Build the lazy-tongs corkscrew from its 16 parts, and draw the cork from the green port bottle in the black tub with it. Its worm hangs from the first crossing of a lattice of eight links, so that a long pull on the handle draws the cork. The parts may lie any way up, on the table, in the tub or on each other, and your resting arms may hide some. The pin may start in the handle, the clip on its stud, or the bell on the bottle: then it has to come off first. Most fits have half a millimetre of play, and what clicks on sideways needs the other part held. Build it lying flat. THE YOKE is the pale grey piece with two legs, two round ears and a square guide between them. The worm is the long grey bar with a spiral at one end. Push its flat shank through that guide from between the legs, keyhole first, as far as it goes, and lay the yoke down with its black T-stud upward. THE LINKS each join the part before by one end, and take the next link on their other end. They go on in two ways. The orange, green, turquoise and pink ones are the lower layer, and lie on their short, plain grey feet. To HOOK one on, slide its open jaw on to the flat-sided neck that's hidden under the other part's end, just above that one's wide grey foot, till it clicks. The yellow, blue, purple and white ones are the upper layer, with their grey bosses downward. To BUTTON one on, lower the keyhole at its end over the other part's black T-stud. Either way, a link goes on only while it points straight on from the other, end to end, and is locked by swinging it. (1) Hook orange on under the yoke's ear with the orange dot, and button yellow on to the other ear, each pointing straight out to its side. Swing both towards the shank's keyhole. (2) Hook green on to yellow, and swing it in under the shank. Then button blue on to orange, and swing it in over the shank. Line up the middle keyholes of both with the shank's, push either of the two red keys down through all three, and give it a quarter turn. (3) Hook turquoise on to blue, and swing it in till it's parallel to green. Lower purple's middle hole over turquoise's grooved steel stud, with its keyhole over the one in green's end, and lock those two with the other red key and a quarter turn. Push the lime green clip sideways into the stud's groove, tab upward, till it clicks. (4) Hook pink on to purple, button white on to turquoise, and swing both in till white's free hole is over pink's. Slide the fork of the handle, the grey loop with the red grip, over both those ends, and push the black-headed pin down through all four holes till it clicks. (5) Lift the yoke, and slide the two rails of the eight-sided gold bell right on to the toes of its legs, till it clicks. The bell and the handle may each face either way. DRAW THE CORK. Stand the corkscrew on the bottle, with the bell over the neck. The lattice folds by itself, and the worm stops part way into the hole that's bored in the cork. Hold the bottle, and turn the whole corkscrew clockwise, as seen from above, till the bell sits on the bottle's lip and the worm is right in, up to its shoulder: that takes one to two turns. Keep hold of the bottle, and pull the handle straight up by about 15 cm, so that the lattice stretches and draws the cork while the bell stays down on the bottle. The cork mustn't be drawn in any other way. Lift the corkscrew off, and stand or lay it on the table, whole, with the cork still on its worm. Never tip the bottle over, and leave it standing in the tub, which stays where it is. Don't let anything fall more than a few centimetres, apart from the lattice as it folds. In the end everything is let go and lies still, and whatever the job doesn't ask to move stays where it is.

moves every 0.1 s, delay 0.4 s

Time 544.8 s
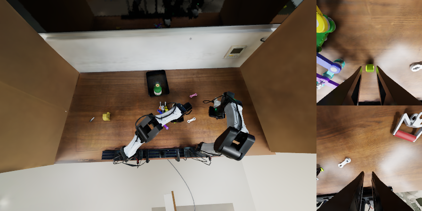C569 R594703306500600501597500477017 L530724304501600500600499502032

L500500501500500500487
hold
R492501504499504502500 L500492501
R483501508497507504500 L500484501
R472502514495514506500 L501469502
R462502519495518508500 L506456505502499497490
R458503521495522510500 L509449507503499496490
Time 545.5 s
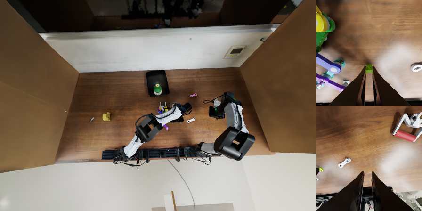C569 R594703306500600500597500477017 L530724304501600500600499502014

R457503521495525511500 L509447507504499494490
R456502521494526511500 L495458511505499493490
R454502520493526512500 L479469514506498494490
R467501514495520509500 L479474510505498495490
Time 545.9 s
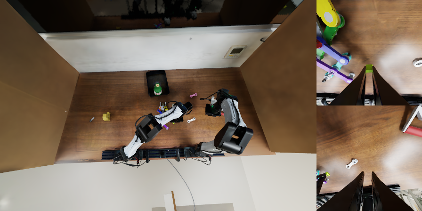C569 R586703310495600494594503467017 L528719303496600496600505502014

R470501511496518508500 L471479514505498496490
R471500511496517508500 L466484513505499496490
R468500513495516508500 L459484513505499497490
R463501514494518509500 L459490511505499497490
